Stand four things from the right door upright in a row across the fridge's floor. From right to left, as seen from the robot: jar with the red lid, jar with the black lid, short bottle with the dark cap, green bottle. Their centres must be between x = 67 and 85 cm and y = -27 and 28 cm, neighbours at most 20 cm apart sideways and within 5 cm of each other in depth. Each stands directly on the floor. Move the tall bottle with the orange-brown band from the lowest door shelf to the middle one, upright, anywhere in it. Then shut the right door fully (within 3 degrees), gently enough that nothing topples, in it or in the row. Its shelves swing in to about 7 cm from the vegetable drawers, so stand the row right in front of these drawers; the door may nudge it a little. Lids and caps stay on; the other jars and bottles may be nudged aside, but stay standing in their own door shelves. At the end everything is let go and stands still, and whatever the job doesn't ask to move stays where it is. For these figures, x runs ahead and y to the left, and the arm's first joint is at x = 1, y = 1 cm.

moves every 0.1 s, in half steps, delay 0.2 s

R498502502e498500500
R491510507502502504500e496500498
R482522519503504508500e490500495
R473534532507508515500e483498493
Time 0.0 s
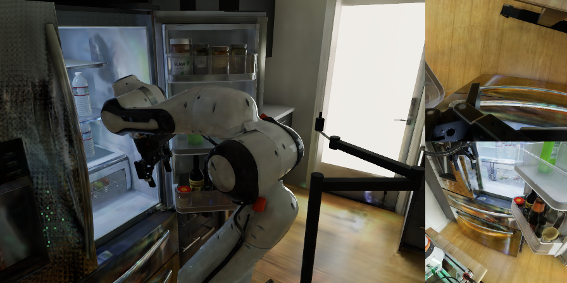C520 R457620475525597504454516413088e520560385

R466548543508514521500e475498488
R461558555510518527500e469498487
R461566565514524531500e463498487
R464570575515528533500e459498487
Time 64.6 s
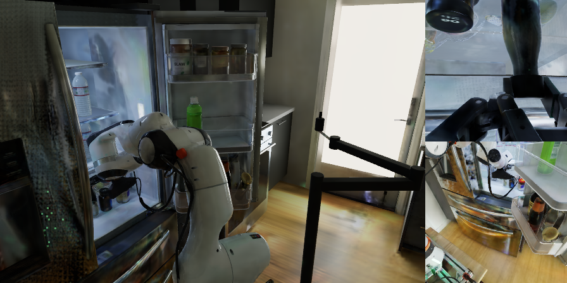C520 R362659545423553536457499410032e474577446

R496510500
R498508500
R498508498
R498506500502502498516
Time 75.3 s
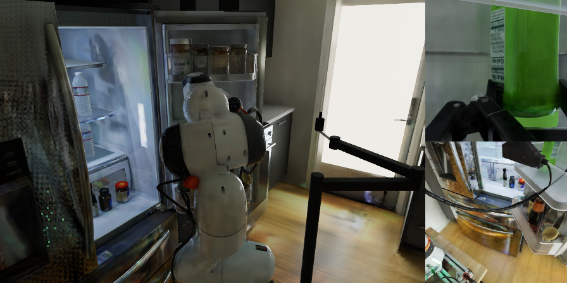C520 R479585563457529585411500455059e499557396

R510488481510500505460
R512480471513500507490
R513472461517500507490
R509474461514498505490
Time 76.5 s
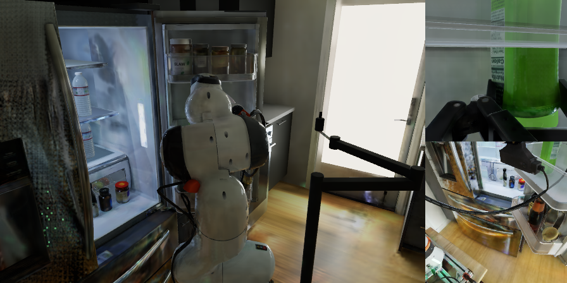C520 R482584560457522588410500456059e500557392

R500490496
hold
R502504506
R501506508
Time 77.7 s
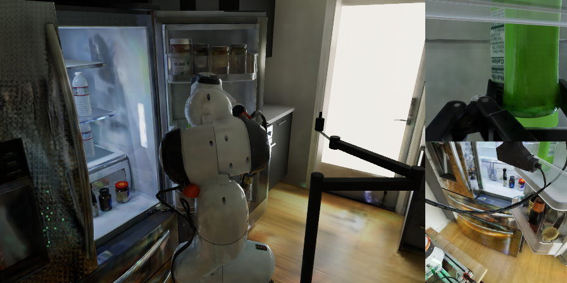C520 R481582557456520587411499455059e500558389

R498496504
hold
hold
hold
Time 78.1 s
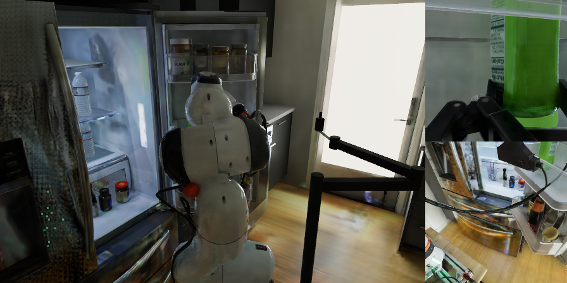C520 R481581558456520587411500455059e500558390

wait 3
R507490483510500505490
R513480467517500507490
R518466445529500512490
R526458422537500515490
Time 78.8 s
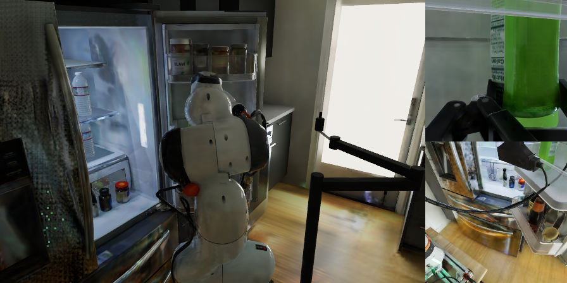C520 R481581558456519588411499455059e500558389

R532450404543500517490
R533446394545500518490
R531438390545500518490
R529432388545502520490
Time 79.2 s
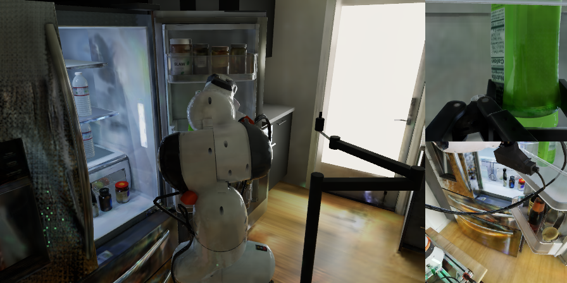C520 R484575552455502589411498455059e500559383

R525424388539502517490
R523418387535502515490
R513422393514502503490
R504412396498500496490
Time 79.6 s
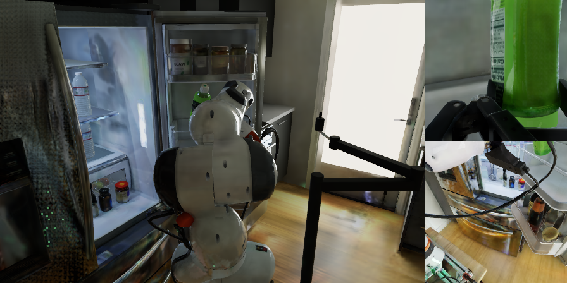C520 R488565541456482588411499455059e500563371

R496420395479500488490
R492438403465502485490
R494458427473502492490
R481492436476500494490
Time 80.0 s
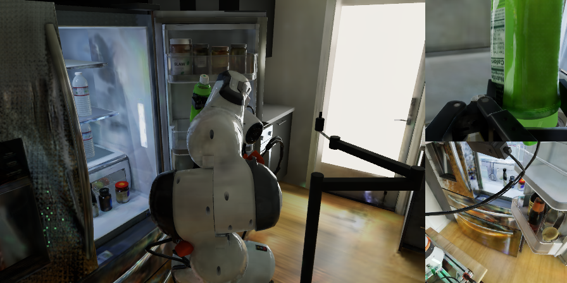C520 R488555528454487588411502454059e500569359

R468530443477494492490e504538450
R466550451477494492490
R455568460482490495490
R451578466488488497490
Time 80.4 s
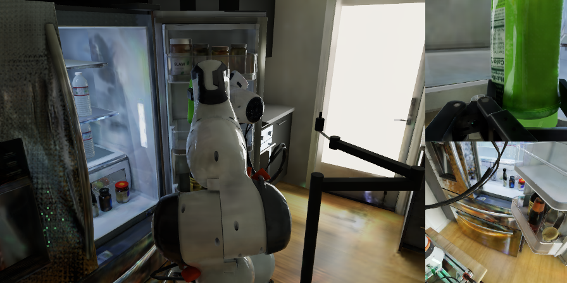C520 R485551519453502588412502453059e502574351

R448588474492486499490
R462570479494488502490
R456566478498486502490
R450564478500484502490
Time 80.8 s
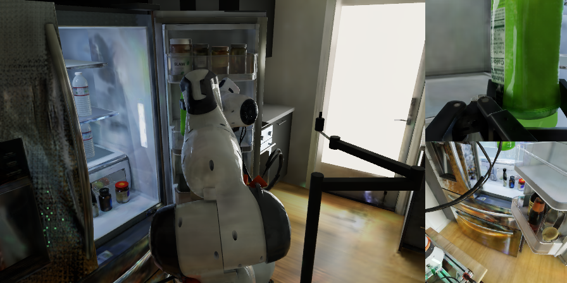C520 R477561516449510585414501448059e502576349

R442572477502482500490
R454558478502486500490
R453560480502486500490
R451562480502484500490
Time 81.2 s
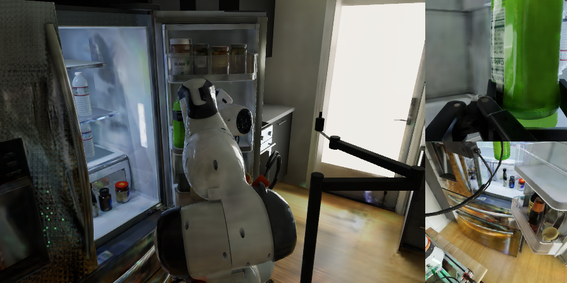C520 R470571515443513581418500443059e504576348

R443570481502482500490
R455558484502486500490
R453560488500486500490
R449564488500486500490
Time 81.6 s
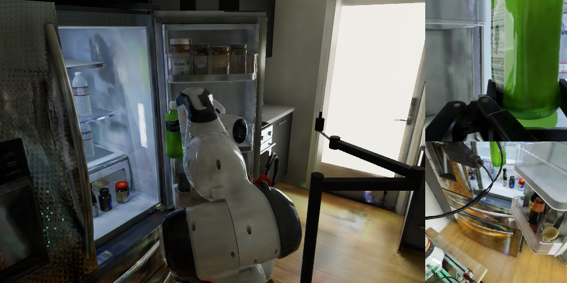C520 R463580513438515577422500437059e506576349

R441572489500484500490
R453558490502486500490
R450560492502486500490
R446560492502486500490
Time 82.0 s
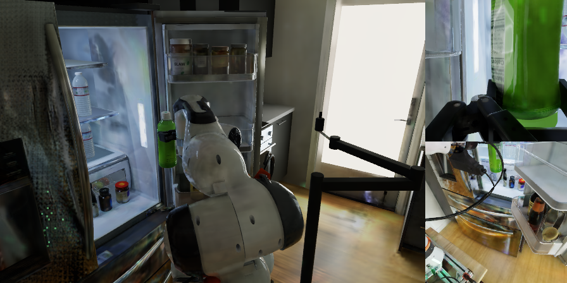C520 R455589512433518572427500432059e507574351

R439566491502484500490
R450554492502488500490
R448554494502488500490
R442556495502488500490
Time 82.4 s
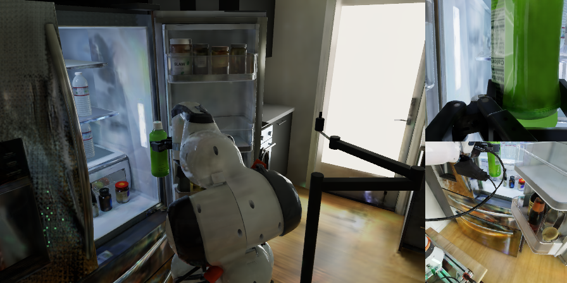C520 R447598511429519567431500427059e507571355

R434562495502486500490
R448550494502490500490
R446550498502490502490
R440548499502488502490
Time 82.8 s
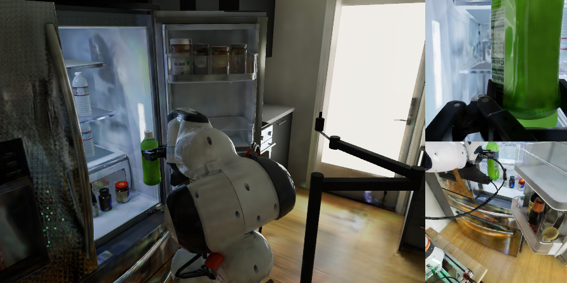C520 R439606511425521562436500423059e506568359

R430552500504486502490
R444540503504490500490
R439540507504490500490
R435540509504490500490
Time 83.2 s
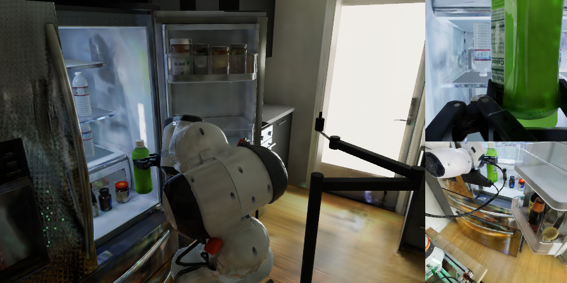C520 R430615510421522557441499419059e504565366

R425544508504490502490
R441536509504492502490
R437538511502492502490
R433538513504492502490
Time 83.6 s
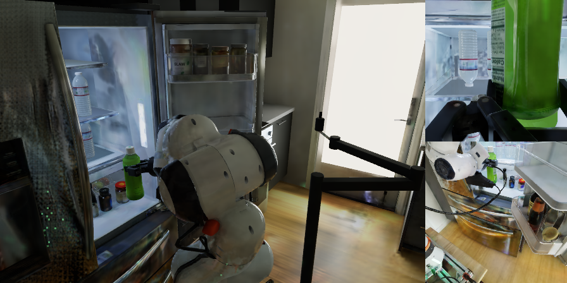C520 R421621510418523552446499416059e501562374

R423542512504492502490
R439534511504494500490
R437536513504492500490
R432536517504492500490
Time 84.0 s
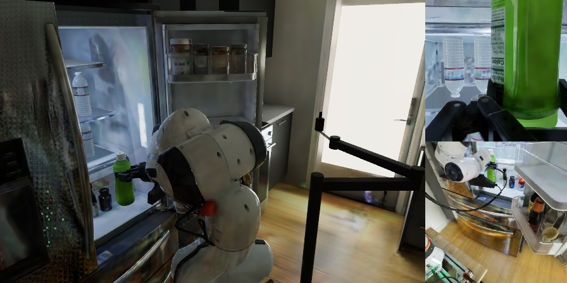C520 R411627511415523548451499413059e499559383

R422540516504492502490
R439532515504494502490
R435536515504494502490
R432538517506494500490
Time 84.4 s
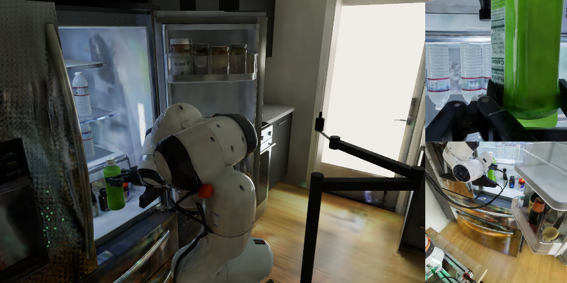C520 R400633512413524543456498410059e496558393

R420542516506492500490
R437534513504494500490
R435538515504496500490
R430542516504496500490
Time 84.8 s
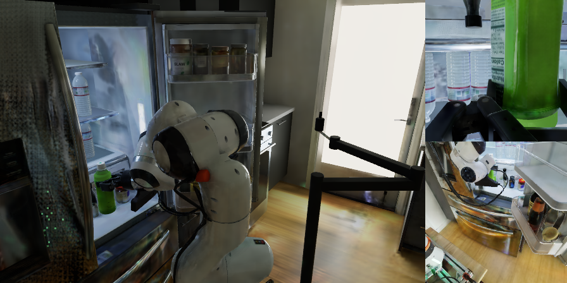C520 R390638513411523538460498408059e493558404

R420546516504494498490
R437540511504496498490
R433544515502498496490
R426546516502498496490
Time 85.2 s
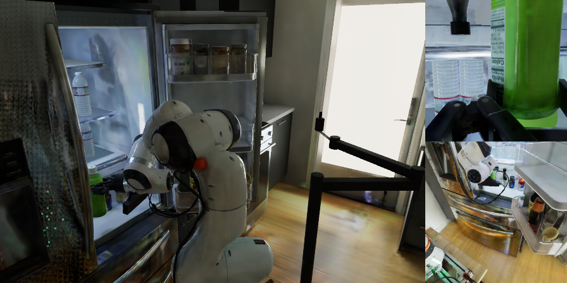C520 R380643515408522534465498406059e490559416

R416548517504498494490
R408548521504498494490
R404552524502500494490
R410550525502502494490
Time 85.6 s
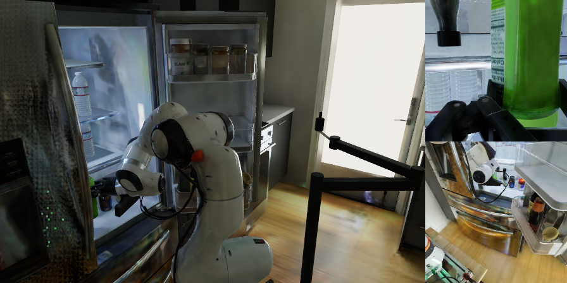C520 R371648517407521531468498405059e487563427

R412552525502504494490
R418552521502504494490
R428550518502502494490e441544537
R437548513502502494490e440538523
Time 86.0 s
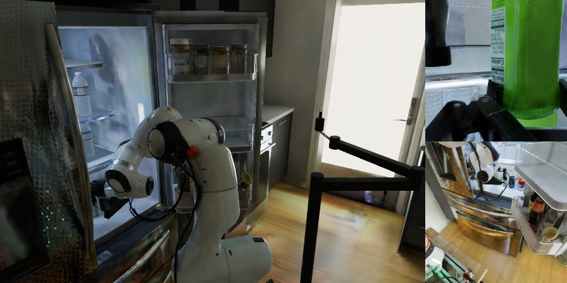C520 R358653522407521530468498405059e482569438

R447542508505502492490
R456534502502502494490
R464528499502504494490
R476524498505504492490
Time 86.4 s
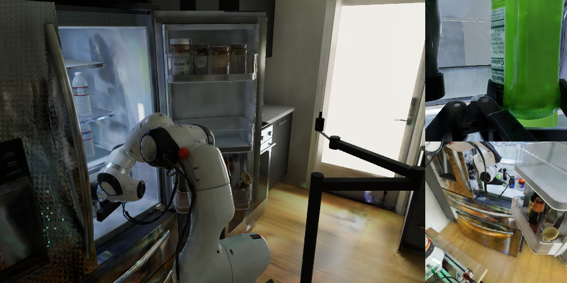C520 R350658525407521530469497405059e476575444

R484520497505504492490e471506486
R489516493505502492490e473502484
R489522493504502494490
R491524491
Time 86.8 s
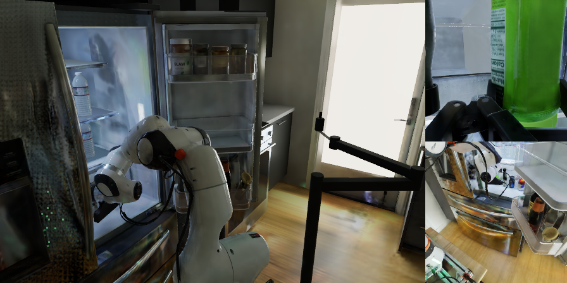C520 R347660526407521531468498405059e473577445

R491530491
R491534491
R491534491e469508485
R491534491e469508485
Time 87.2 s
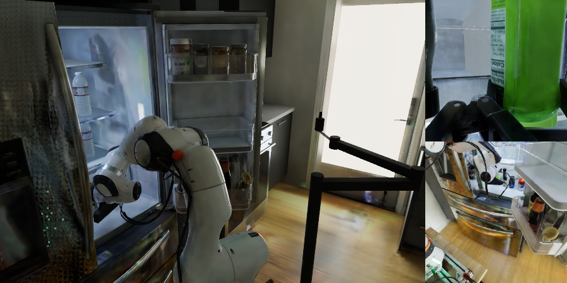C520 R347660526407522531468499405059e472577444

R493534489
R493532489
R493532489
R493530489498502496519
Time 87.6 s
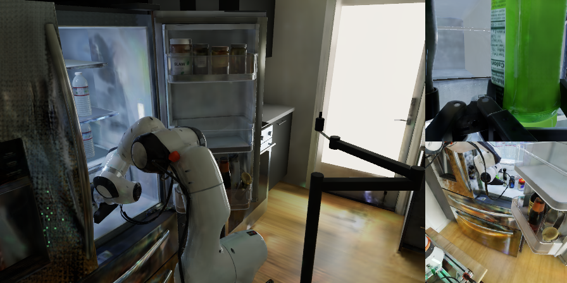C520 R347661526407521531468500405059e470577442

R493530489498502496519
R493530489498502496519
R493526489498502496512
R497526488
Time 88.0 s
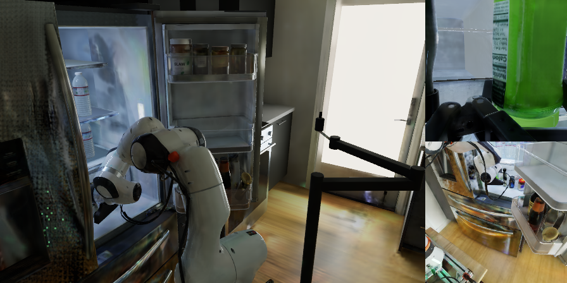C520 R347661526407521531468500405070e470577442

R501524490
R504518494
R506510496
R508504499
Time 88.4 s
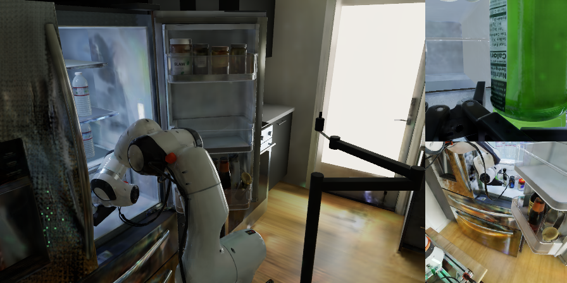C520 R345663525407522531468499405078e468578442

R506502498
R504500496
R504498496
R502498496
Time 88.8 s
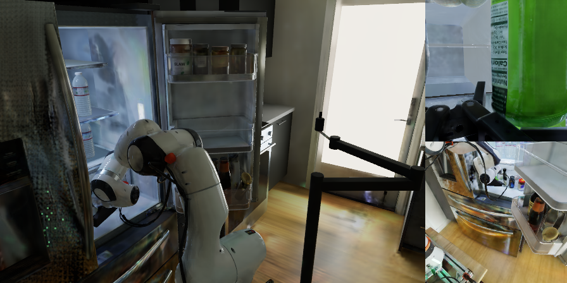C520 R346665525408523532468500405078e468578442

R502496496
R502496496
R502496496
R502496496
R502496496
R502496496
R502498496
hold
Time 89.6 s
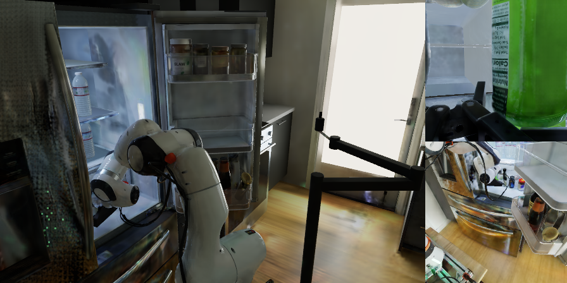C520 R346665525408523532467500405078e468578442

hold
hold
hold
hold
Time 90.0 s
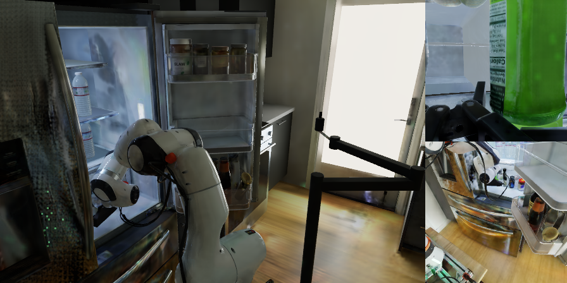C520 R346664525408523532468500405078e468577442

hold
R525492494
R549486486
R574478476
R589470469
R579468466
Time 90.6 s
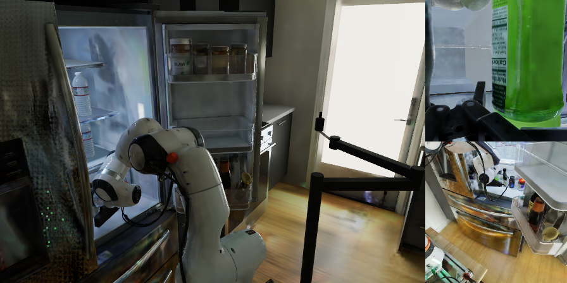C520 R349665524409524532467500406078e470576441

R581466466500496502500
R583462465500494502500
R587460465498492500500
R567466471498492502500
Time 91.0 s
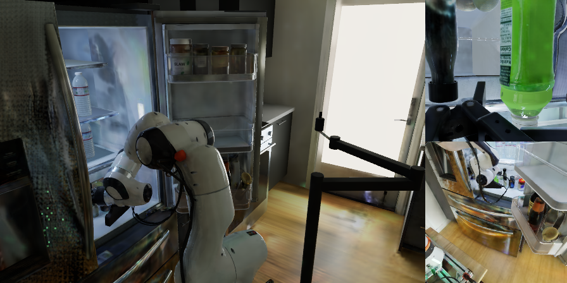C520 R362661522409525534465501406078e476569435

R567464471496490502500
R571462470496490502500
R581460470494490500500
R568464475494492502500
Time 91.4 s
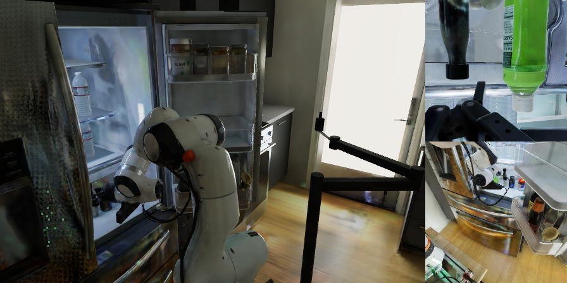C520 R373657519410527533466502406078e483564428

R570460474494492502500
R573460470494490502500
R581458468494490500500
R566462473494490502500
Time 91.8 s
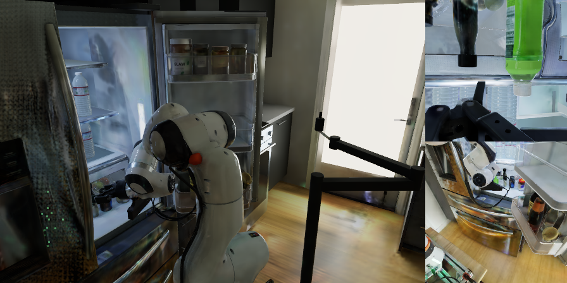C520 R384653517410529532467502405078e489561421

R569460471494492502500
R571458470494490502500
R579456468494490500500
R564462473494492502500
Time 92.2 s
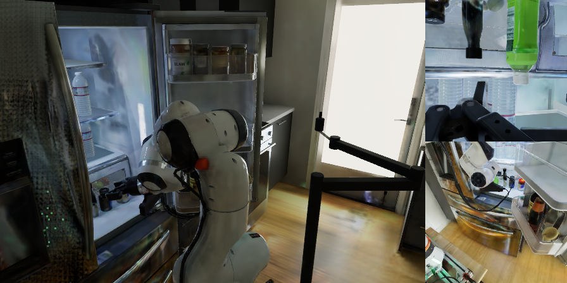C520 R395649515410531530469502405078e495558413

R569460471494492500500
R571460468494490500500
R579458468492490499500
R564462473494492502500
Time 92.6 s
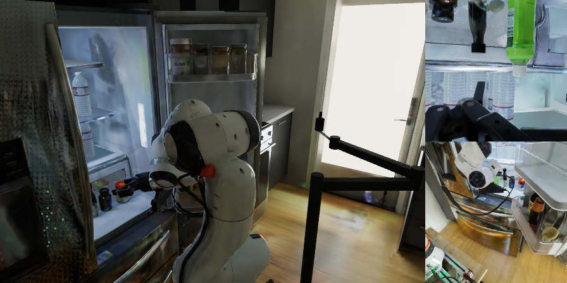C520 R407645513410533529471503404078e500557405

R568462473494494500500e545502445
R573466472492496499500e545504443
R580464472492496499500
R560468473492496499500
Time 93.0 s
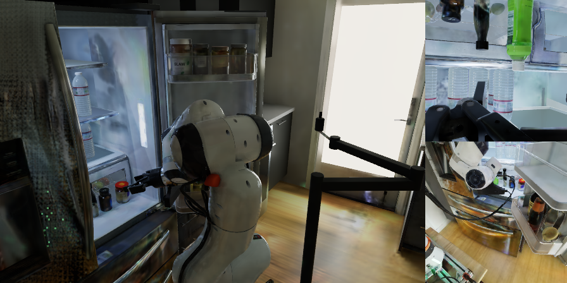C520 R418641512410535528471503404078e505557397

R564470475492500499500
R572474478492502497500
R584474481492504497500
R570476484492504499500
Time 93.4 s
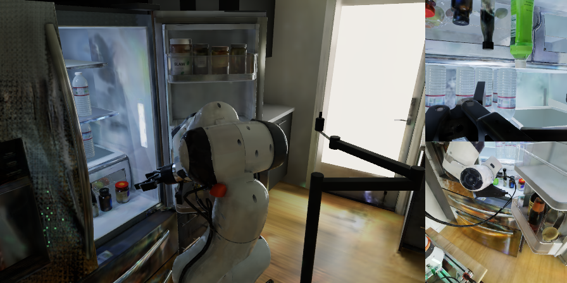C520 R429637510412537529469503405078e510558389

R572480484492508499500
R575484486492510499500
R587488491492514497500
R573488492492512497500
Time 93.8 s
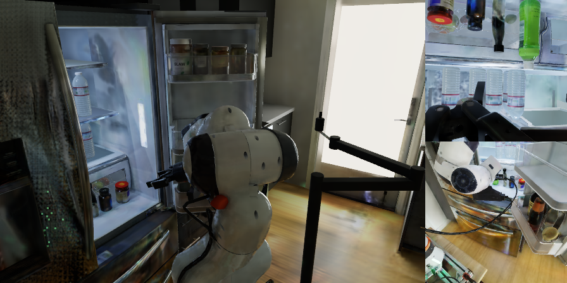C520 R441635510414539534464503407078e512559382

R575492496492518495500
R578496500490522495500
R590500505491528493500
R572498504492522495500
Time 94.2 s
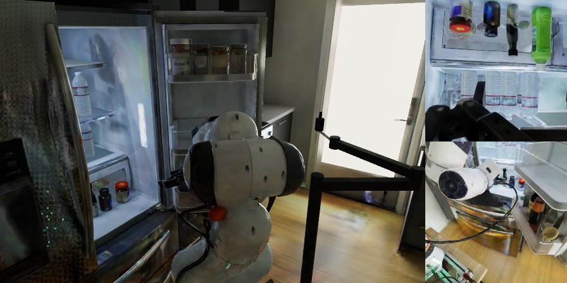C520 R453635510418541541456502410078e513562375

R574500504492524495500
R578502506492526495500
R589506511490530495500
R566502507492522497500
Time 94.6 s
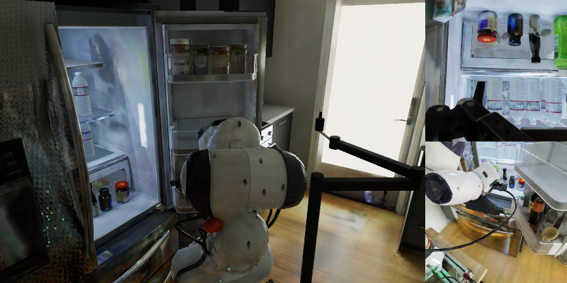C520 R465636512426543551444502417078e512564369

R566502507492524497500
R573502512492526497500
R585504515490532497500
R563502509492522497500
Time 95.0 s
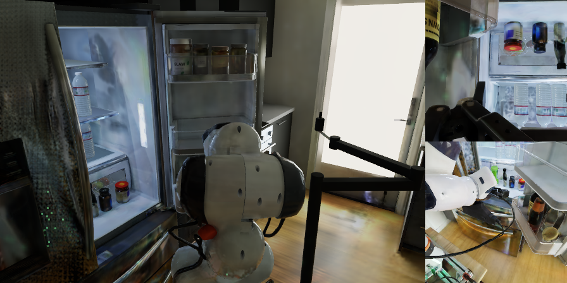C520 R477637513435546560433502426078e511565366

R565502509492524497500
R571504512490526497500
R585504517490532497500
R561502513492522497500
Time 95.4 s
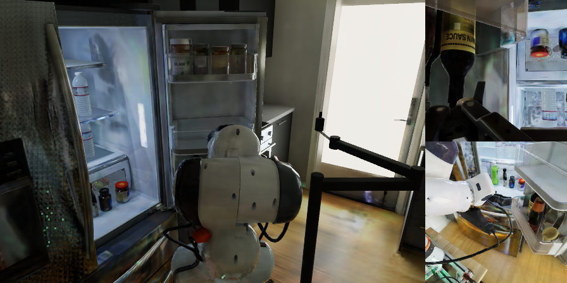C520 R489639515445548568423501436078e509566364

R563504515490524497500
R569506520490528497500
R582510527488532497500
R558510523490524499500
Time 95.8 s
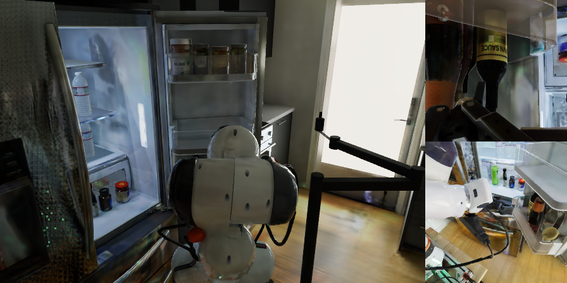C520 R500640517456550574415502448078e507566364

R549518542490522501500
R541524560492520501500
R538526571492520501500
R534526577492516499500
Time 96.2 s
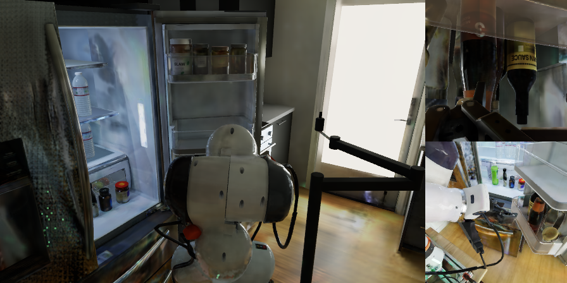C520 R510641518467553578408501460078e505565366

R523522568492510499500
R509518565494506498500
R499514560
R493510558
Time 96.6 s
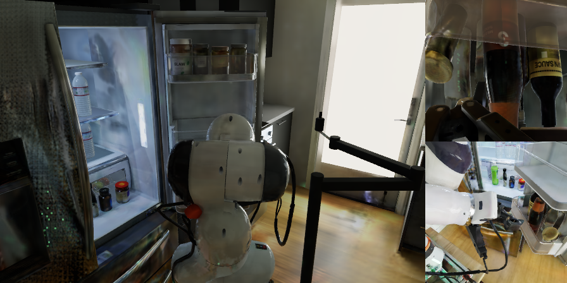C520 R515645524473555579405500468078e505561375

R494508554
R494506550
R494506548500502500500
R494506546
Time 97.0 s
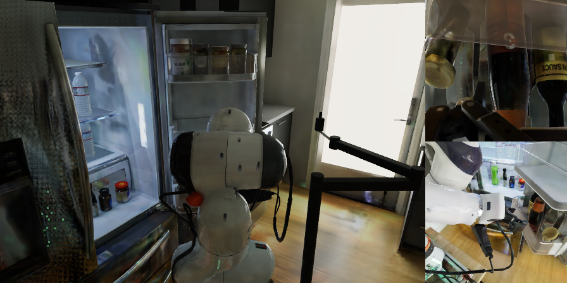C520 R515647528474556579405500469078e506559382

R494506546
R495504540
R495502536
R495498532
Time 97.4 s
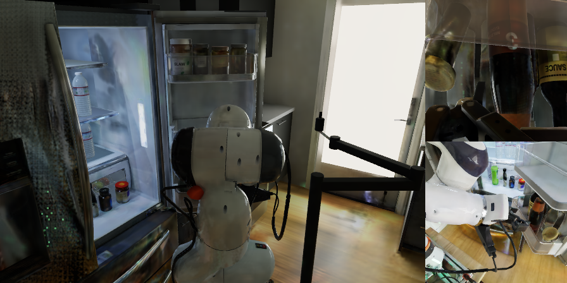C520 R515648530475555579405499470078e506558385

R496496528
R496496526
R496496526
R496498524
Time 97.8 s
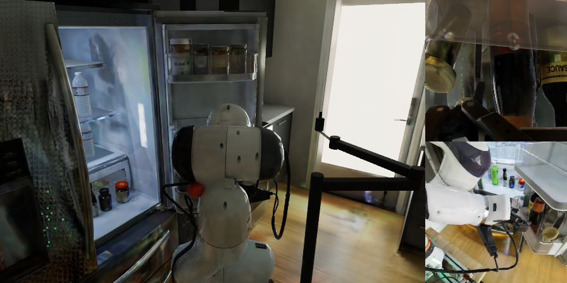C520 R515649531475556579405499470078e506558387

R499500518
R501502510
R504502504
hold
